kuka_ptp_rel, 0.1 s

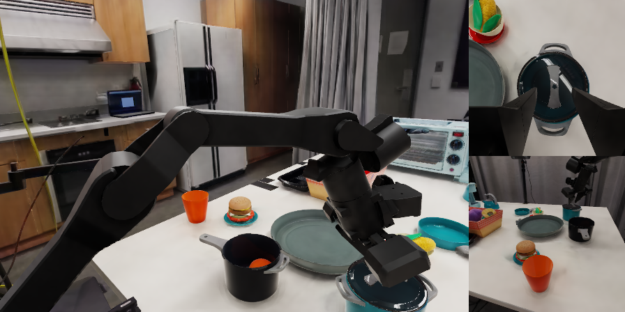R joints -16 135 127 -59 8 18, 525 -173 115, 35 -24 -91, -57 -82 0, 45. Camera 128 -326 403, 59 76 -27, 78 -63 -4

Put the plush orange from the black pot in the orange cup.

PTP_REL {A1 0.06, A2 -0.36, A3 0.26, A4 -0.82, A5 0.12, A6 -0.02}
GRIP(55.2)
